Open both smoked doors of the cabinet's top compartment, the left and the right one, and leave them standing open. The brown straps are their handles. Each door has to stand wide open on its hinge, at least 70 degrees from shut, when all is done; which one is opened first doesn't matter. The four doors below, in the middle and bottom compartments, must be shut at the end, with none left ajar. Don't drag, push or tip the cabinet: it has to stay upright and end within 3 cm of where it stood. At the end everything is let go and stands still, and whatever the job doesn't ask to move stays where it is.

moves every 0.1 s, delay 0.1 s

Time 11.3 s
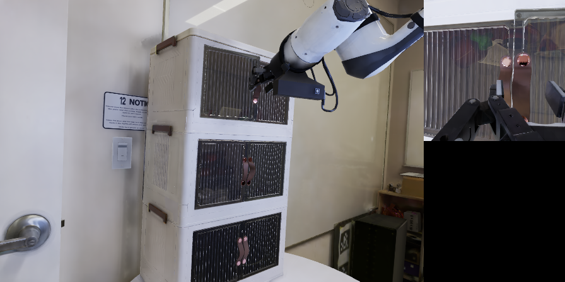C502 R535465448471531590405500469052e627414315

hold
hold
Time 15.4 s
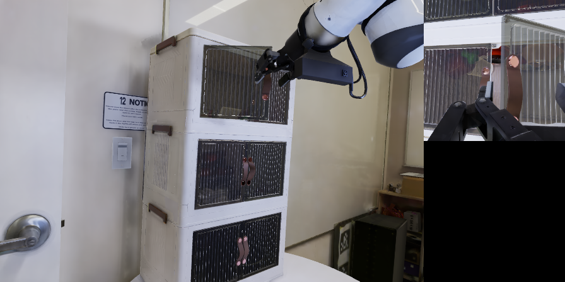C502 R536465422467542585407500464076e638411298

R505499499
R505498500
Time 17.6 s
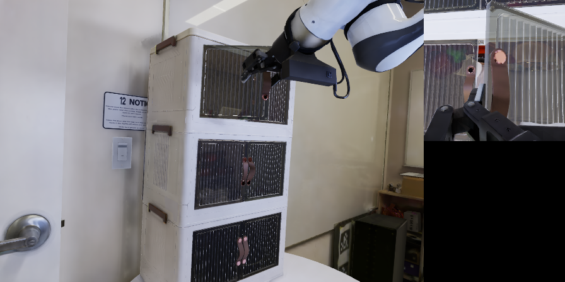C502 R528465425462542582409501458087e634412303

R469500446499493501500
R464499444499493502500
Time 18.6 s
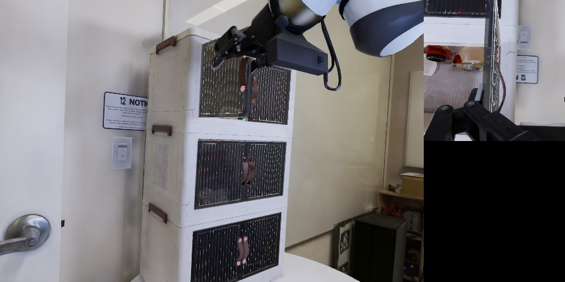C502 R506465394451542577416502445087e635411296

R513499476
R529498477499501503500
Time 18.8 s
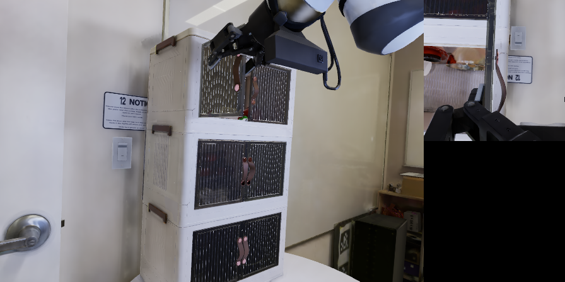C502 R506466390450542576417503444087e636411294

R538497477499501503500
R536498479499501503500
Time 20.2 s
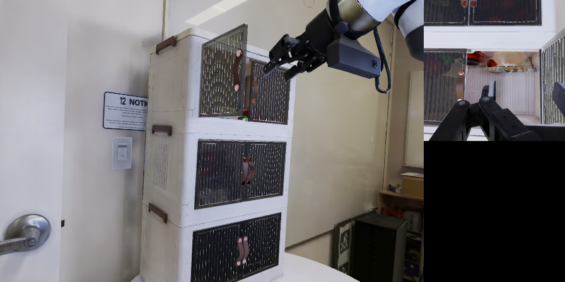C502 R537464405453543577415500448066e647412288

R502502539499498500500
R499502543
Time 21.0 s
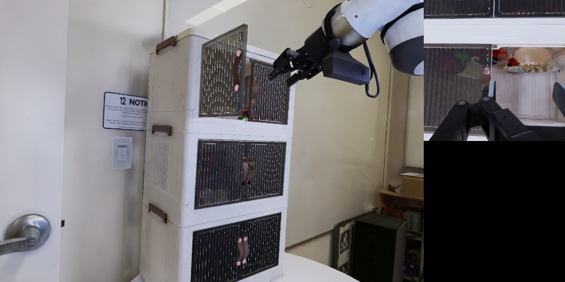C502 R543464426454543578414501449066e640411300

R488505544500497501500
R486505546500497500500
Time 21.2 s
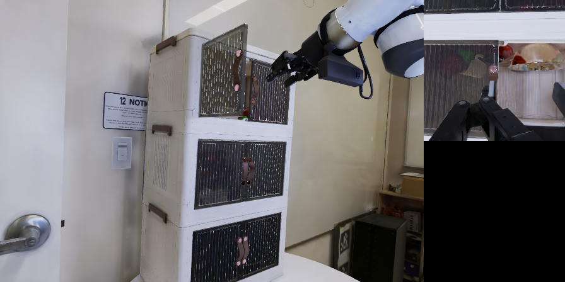C502 R543464432454543577414500449066e638412304

R486504552501497501500
R487504542501497500500
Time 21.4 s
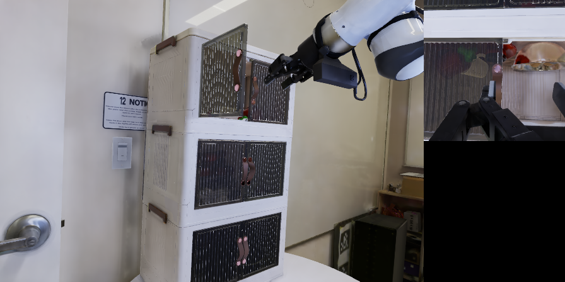C502 R542464437454543578414500449066e635412309

R485505542501497501500
R483505540501497501500
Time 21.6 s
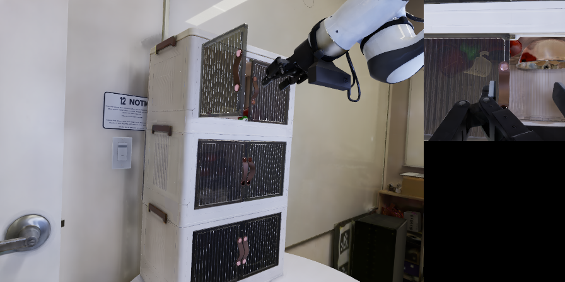C502 R542464443454542578414500449066e633413313

R482503540501497501500
R483504537501497501500
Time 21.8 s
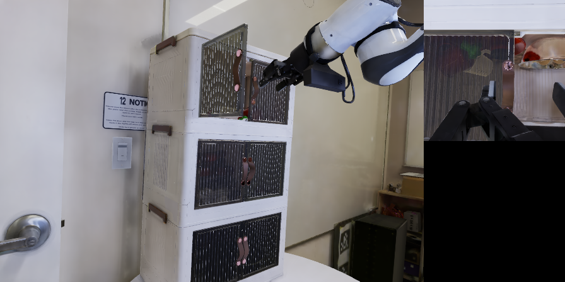C502 R540464447454542578414500449066e631414317

R484505533501497501500
R487505524501497501500
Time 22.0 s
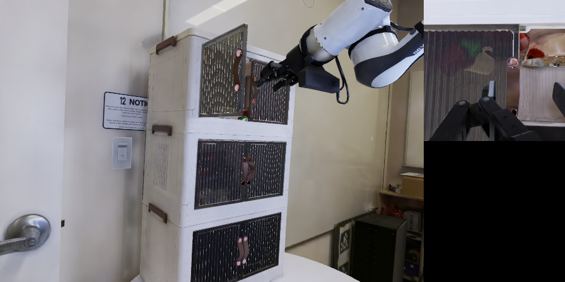C502 R539464451454541579414500449066e629415320

R488504521501497501500
R489504518501497501500
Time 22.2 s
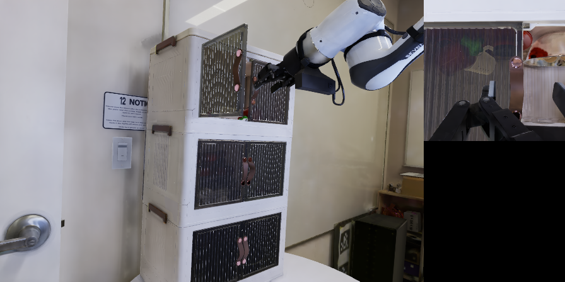C502 R538464454453541579414500449066e627416322

R489504517501497501500
R489505517
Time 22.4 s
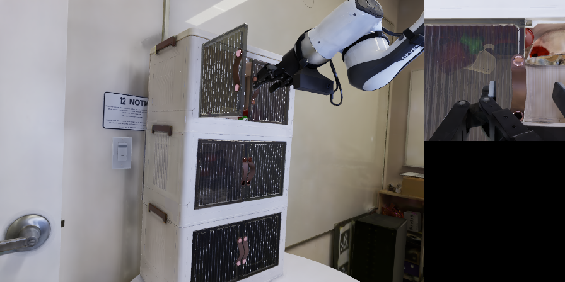C502 R538464455453540579414501449066e627416323

R489506517
R489506517
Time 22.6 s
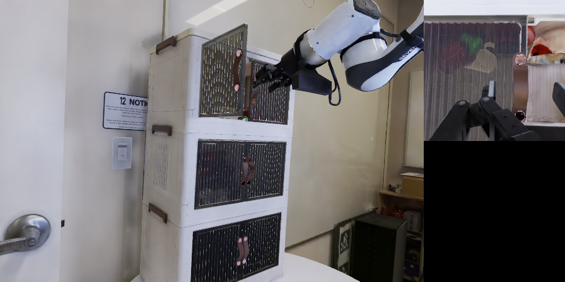C502 R537464457453540579414501448066e626417324

R489506515
R490506513
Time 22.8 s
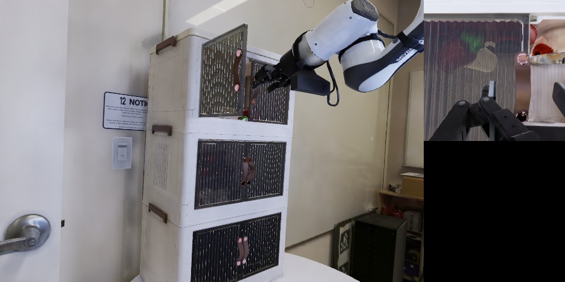C502 R537464458453539579414501449066e625417326

R490506510
R490506507
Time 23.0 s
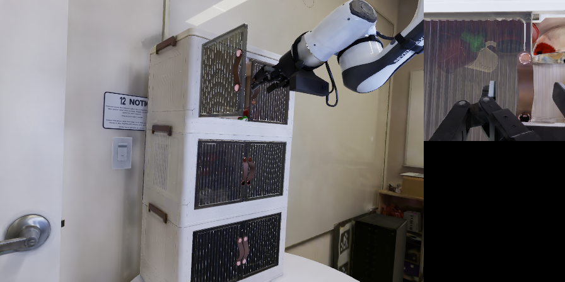C502 R537464459453539579414500449066e625418326

R490505506
R491506505
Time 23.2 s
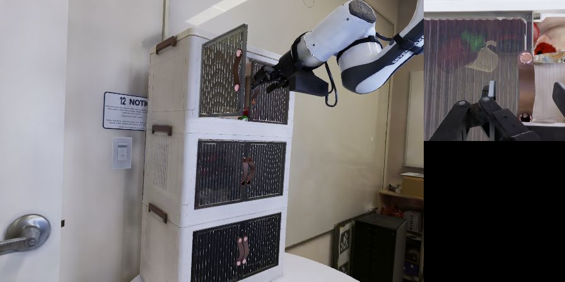C502 R537463460453539579414500449066e625418327

R492507505
R493506504
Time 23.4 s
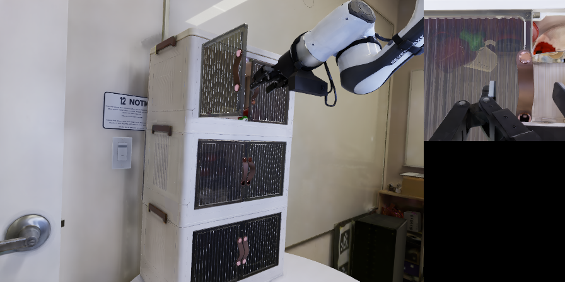C502 R536464460452539578415500448066e625418327

R494504504
R496501503
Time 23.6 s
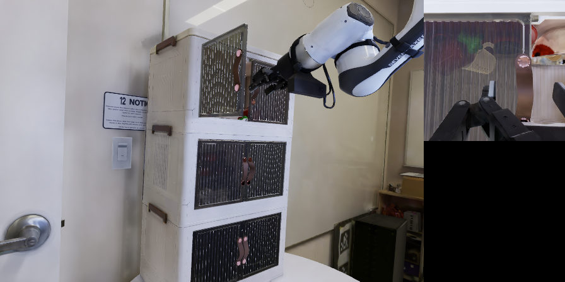C502 R535465460451540578415500447066e624419329

R498499501
R500498500
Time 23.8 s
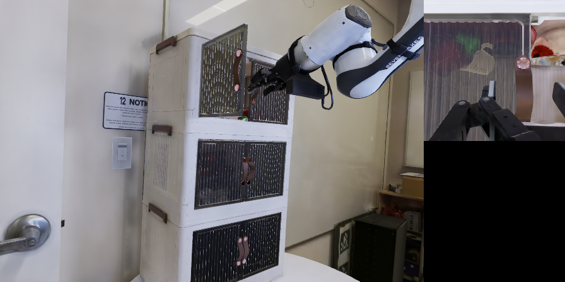C502 R534466461451540578416500447066e624419329

R501498499
R501499498e496500498
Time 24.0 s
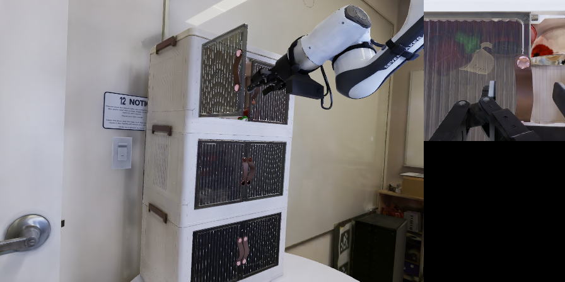C502 R534465461451539578416500446066e624419330

R502500498e496500498
R502503497
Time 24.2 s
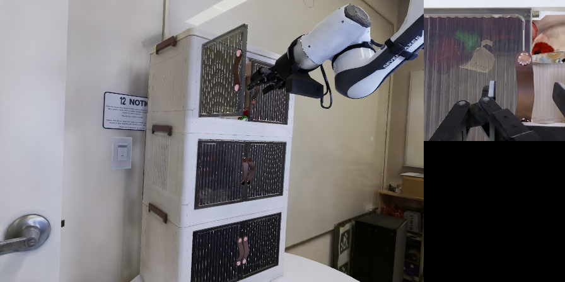C502 R534464462451539578416500446066e624419330

R502505495
R502504496
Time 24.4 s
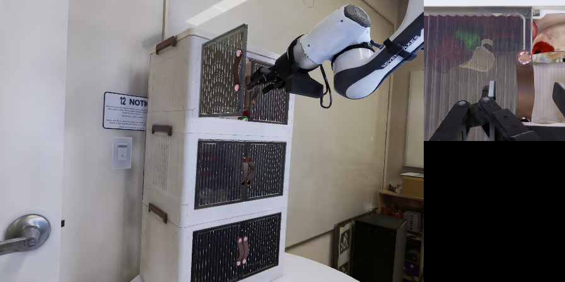C502 R534465462451539578416500446066e624419329

R502501496
R502499497
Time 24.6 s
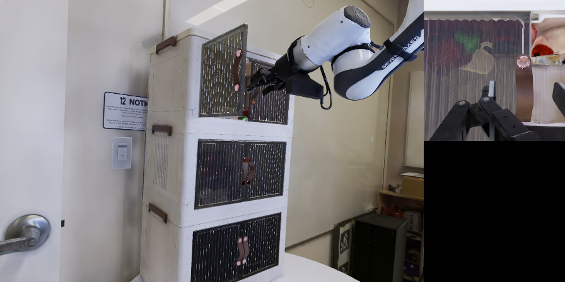C502 R534466461451540577416500446066e624419329

R502498497e498500499
R502497498e498500499
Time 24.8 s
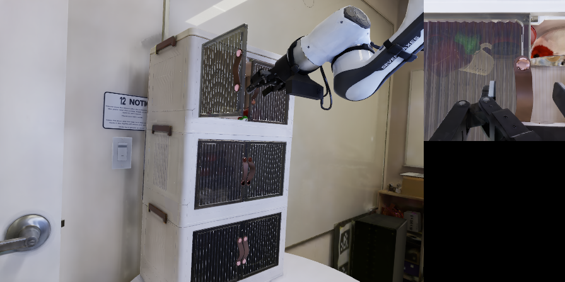C502 R534466461451540577416500446066e624419329

R502497498e498500499
R502498498
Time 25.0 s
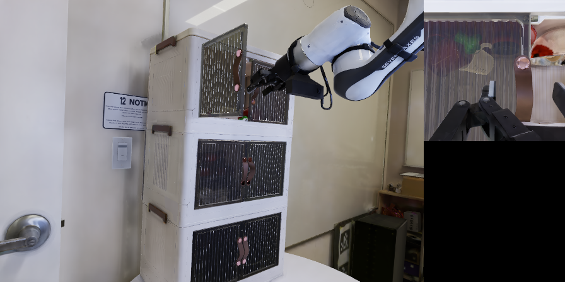C502 R534465461451540578416500446066e624419329

R501499499
Re497501502
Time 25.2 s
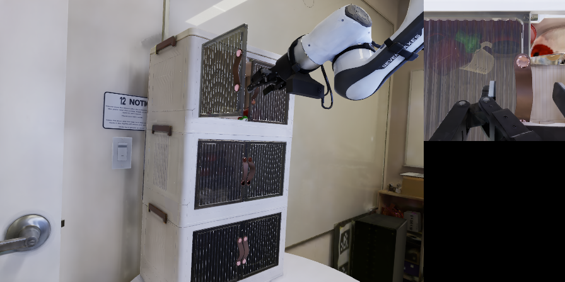C502 R535465461451539578416500446066e624419328

hold
hold
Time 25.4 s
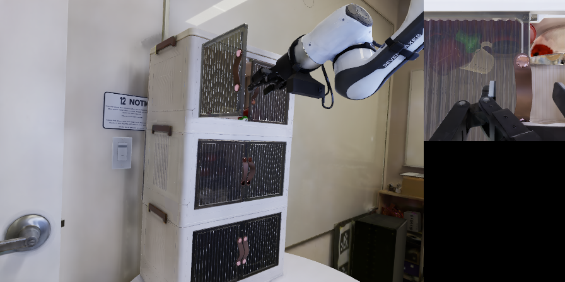C502 R535465461451539578416500446066e624419328

Re496502503
R499500501500500500460
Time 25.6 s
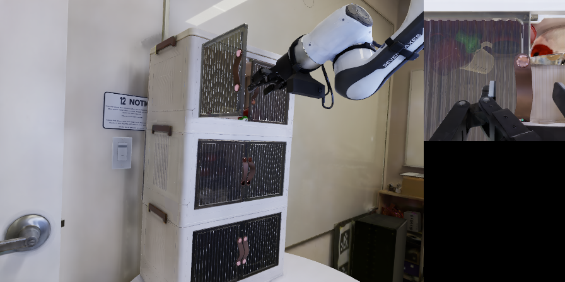C502 R535465461451540578416500446066e624419328

R499500501500500500460
R499501500500500500460
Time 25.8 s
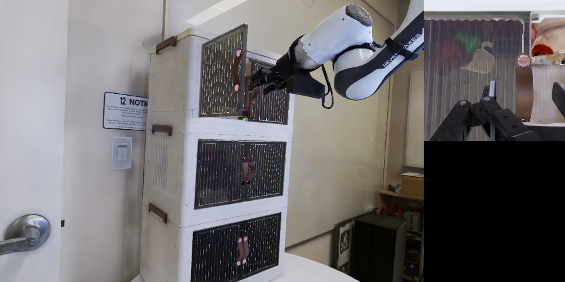C502 R535465461451539578416500446047e624419328

R499501501500500500460
R499501501500500500469
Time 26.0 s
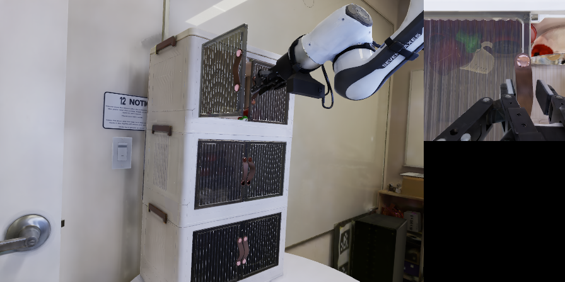C502 R535465461451540578416500446024e624419328

R499500501500500500476
R500500501500500500480
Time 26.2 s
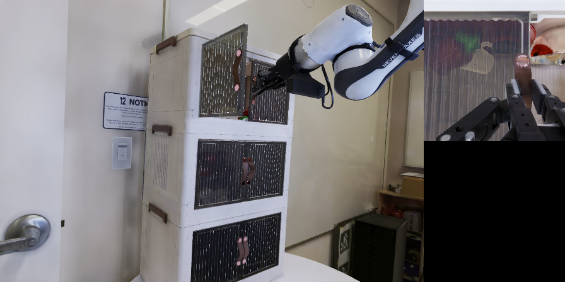C502 R535465461451539578416500446019e624419328

R500501501500500500480
R500500501500500500480
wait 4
R507500491499499500490
R514500481499497499490
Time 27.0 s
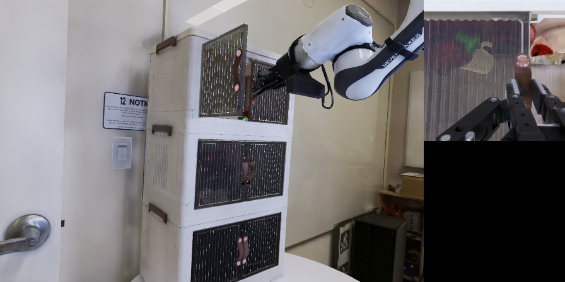C502 R535465461451539577416500446019e625419328

R525501471498496499490
R534501464498495499490
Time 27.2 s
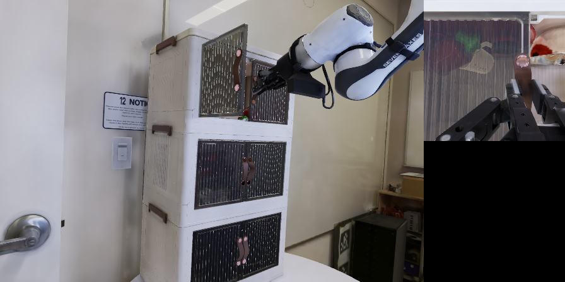C502 R536465459450540577416500445019e626418327

R538500462498496498490
R530500470498498498490
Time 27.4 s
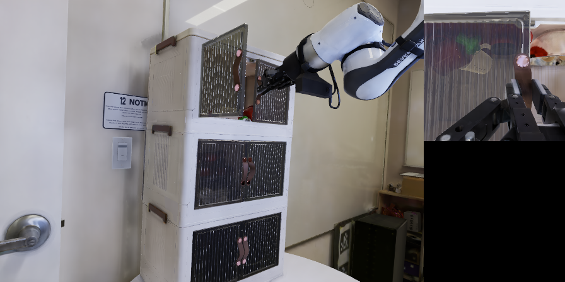C502 R541465455447540575418500443019e628417324

R527500477498499499490
R523500483
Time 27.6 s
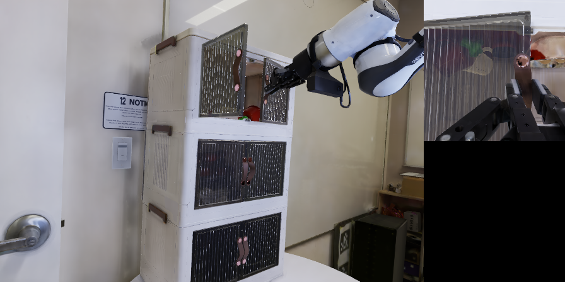C502 R545465451448541575418501443019e630415321

R521500485
R521499486499498500490
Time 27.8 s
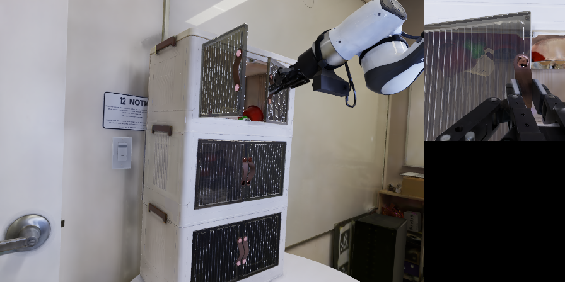C502 R547465450447541574418501442019e631415320

R520499487
R519499488
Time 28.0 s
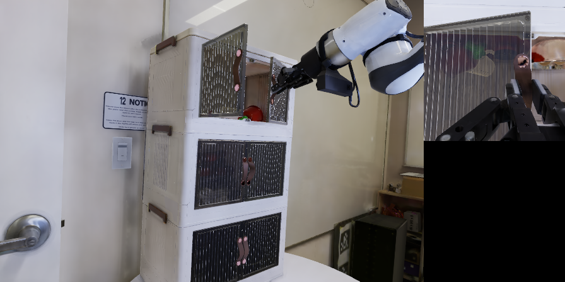C502 R548465449447541574419501441019e632414319

R517499490
R516499491
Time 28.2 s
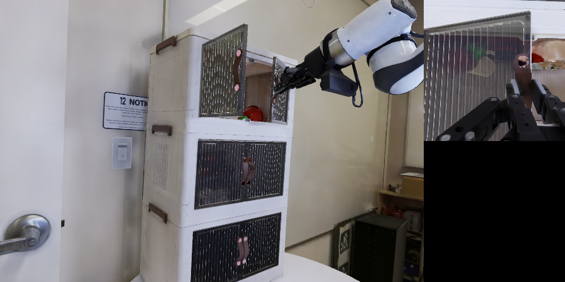C502 R550465448447542574419500441019e633414318

R517499491
R518499491
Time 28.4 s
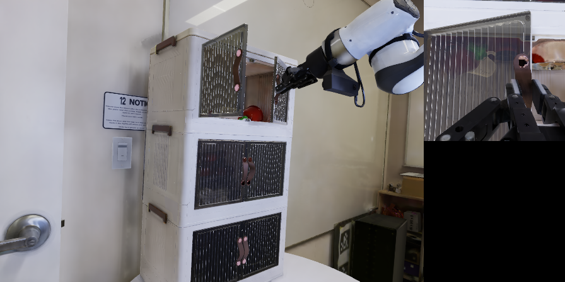C502 R551465448447542574419500441019e633414318

R516499492499499500540
R514499493499500500540
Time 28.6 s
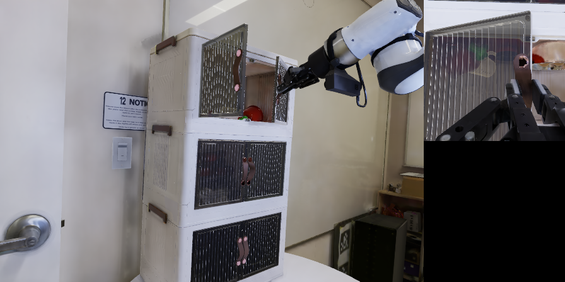C502 R552465447446542573419500441019e633414317

R511499495499500500540
R508498495499500500540
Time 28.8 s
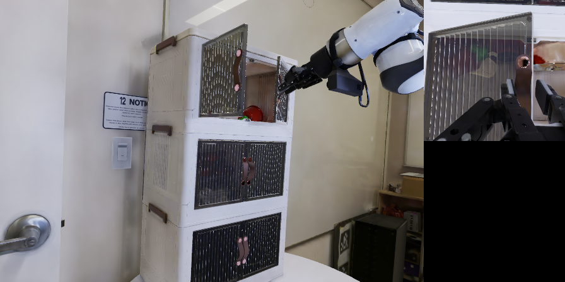C502 R553465447447542574419501441043e634414317

R507498495499500501533
R507497496499500501519
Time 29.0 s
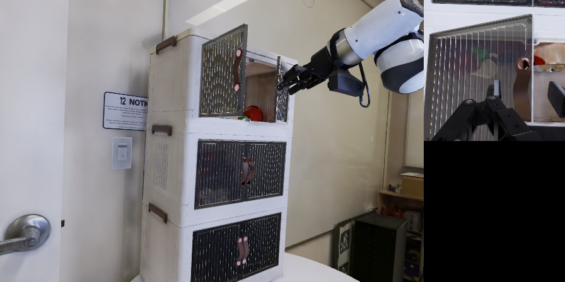C502 R553466446447542573419501441070e634414317

R505496497500500501506
R504498497
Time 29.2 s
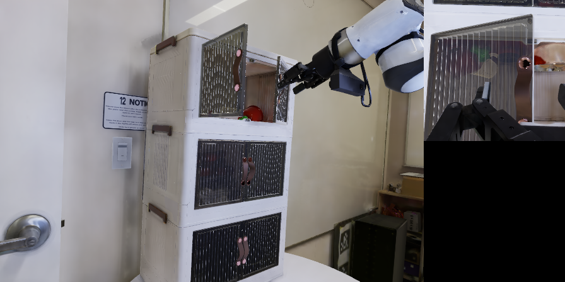C502 R555465446447542573419500441076e634414316

R501500498
R499502497
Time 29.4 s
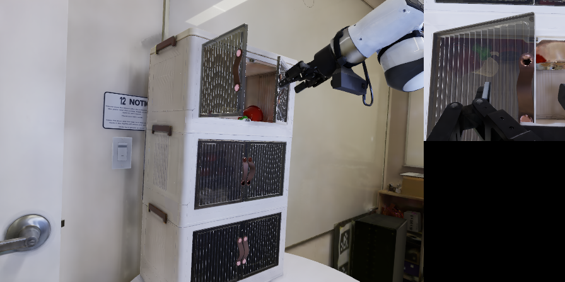C502 R555464446447542574419500441076e634413316

R499502498
R499501499
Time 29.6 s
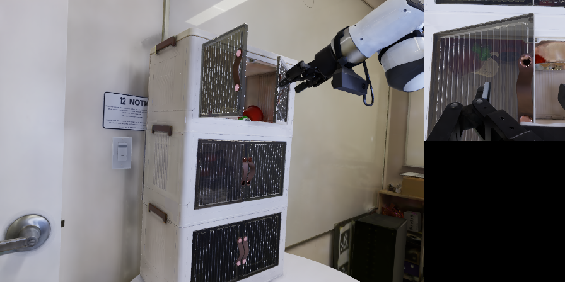C502 R555465446447542573419500441076e635413316

hold
hold
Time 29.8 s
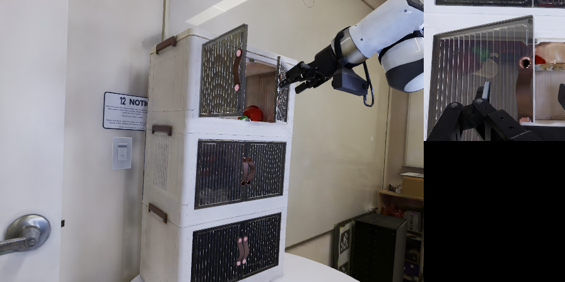C502 R555465446447542573419500441076e635413315

hold
hold
hold
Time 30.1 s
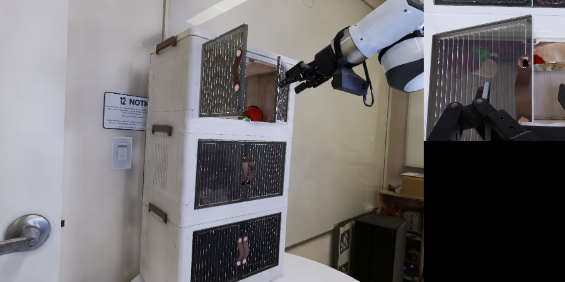C502 R555465445446542573419500441076e635413315

hold
hold
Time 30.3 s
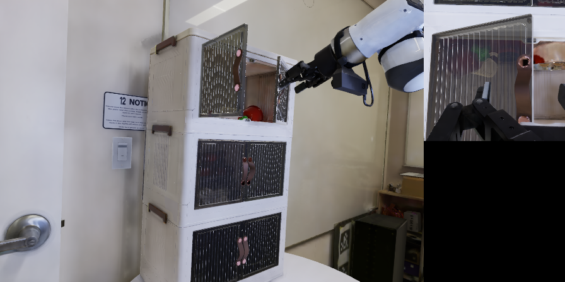C502 R555465446446542573419500441076e635413315

R494501514500500500511
R487501528501501500511
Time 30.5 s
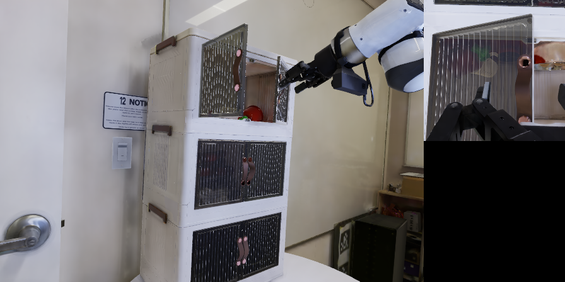C502 R555465446446542573419500441076e635413316

R481501539501502501510
R486502541501503501500
